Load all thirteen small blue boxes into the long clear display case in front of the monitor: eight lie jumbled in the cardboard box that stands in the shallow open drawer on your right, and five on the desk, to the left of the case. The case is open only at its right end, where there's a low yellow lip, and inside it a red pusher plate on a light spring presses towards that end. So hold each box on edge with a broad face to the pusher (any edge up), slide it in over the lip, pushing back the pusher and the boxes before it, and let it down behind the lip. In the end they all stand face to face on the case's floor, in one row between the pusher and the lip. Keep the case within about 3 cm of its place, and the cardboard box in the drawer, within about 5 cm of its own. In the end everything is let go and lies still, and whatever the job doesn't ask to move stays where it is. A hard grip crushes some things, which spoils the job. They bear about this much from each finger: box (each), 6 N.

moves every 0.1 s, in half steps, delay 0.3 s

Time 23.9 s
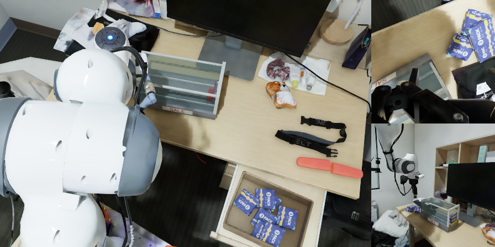C565 R444729392489597523420478556088e464594288

R430492548521480488500
R423502554521476486500
R410516561526468480500
R411518553521472486500
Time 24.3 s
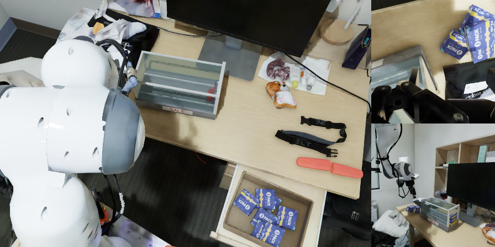C565 R437732396500595531413485546088e458596294

R399536554519470486500
R401544556519468486500
R411544553517470485500
R415544549513476489500
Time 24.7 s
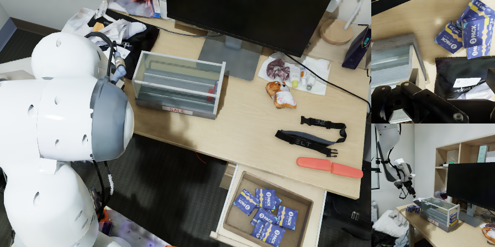C565 R432734400508591540407493536088e454598299

R422542545509480493500
R426538540508484497500
R431534534506484499500
R435530529506486499500
